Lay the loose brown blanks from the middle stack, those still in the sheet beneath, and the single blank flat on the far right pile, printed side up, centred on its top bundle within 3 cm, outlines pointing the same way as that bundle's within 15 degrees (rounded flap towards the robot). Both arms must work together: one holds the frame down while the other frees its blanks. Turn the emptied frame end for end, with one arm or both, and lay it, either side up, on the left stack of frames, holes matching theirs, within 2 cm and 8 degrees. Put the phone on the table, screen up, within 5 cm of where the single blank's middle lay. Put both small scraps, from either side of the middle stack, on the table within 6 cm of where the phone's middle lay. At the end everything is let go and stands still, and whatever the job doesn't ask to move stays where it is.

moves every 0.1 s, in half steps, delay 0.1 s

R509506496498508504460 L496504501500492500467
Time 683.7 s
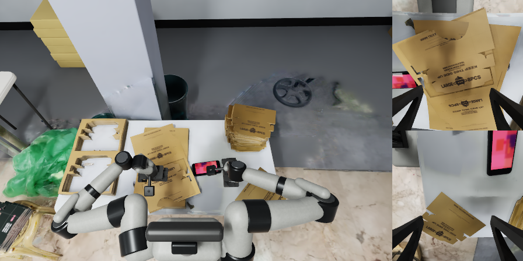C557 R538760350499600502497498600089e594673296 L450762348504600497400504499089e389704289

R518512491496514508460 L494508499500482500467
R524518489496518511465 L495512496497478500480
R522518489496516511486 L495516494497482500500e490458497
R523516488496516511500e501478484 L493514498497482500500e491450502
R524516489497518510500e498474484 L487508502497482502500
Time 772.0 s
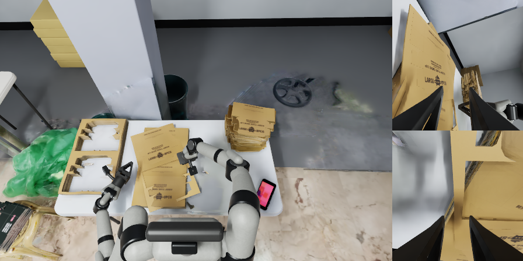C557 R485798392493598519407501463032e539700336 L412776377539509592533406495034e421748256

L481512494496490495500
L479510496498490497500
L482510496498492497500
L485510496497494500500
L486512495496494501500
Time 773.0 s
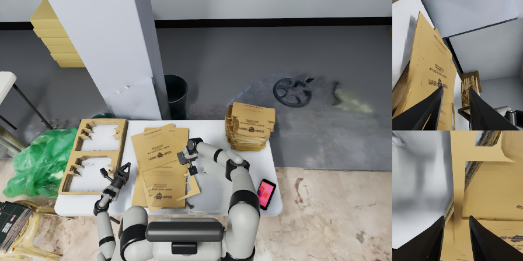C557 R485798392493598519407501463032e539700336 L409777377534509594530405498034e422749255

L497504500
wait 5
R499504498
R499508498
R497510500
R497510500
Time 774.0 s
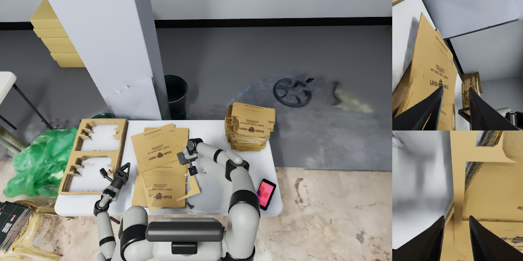C557 R485799392493598519407501463032e539701335 L409778376533509594530405499034e423749255

R496510498
R496510498
R496510498
R497510500
R497512500
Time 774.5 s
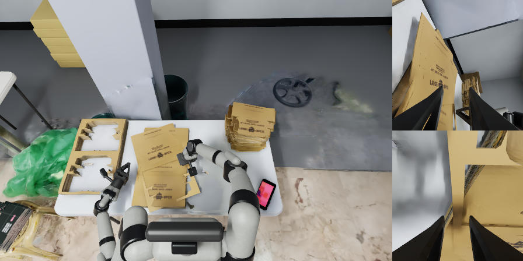C557 R485802392493598519407501463032e537702335 L409778376533509594530405499034e423749255

R499514498
R499516498
R499516498
R498510497500500500484
R499508496500502500484
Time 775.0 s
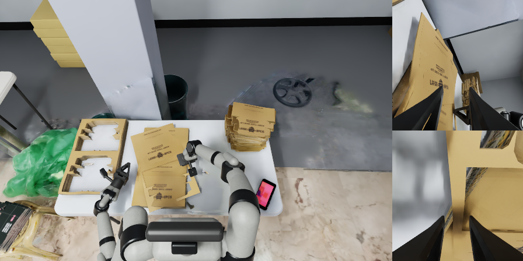C557 R484804392493598519407500463028e535704335 L409778376533509594530405499034e423749255

R505508496499502498492
R509506498
R509506498
R512508499
R512508499500502497485
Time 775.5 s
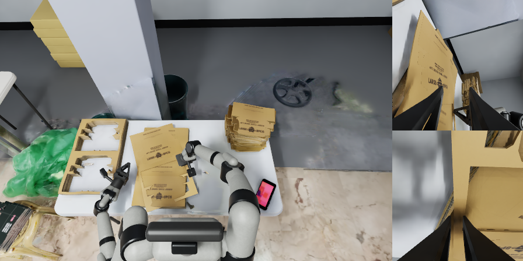C557 R483804392491598519407499463015e535704335 L409778376533509594530405499034e423749255

R512508499500502497485
R510506497500500497490
R510506497500500497490
R509506498500500497490
R510506500
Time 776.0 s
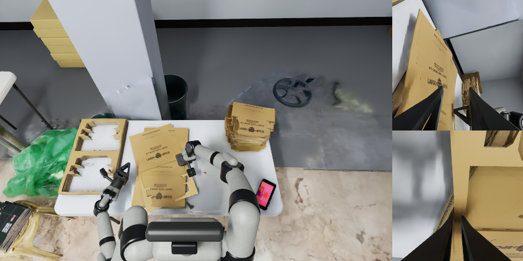C557 R482804392491598519407499463011e535704335 L409778376533509594530405499034e423749255

R510504500
R509498498
R510492500
R528494491500488497490
R541496482500474497490
R549498479500466497490
R549498479500466497490
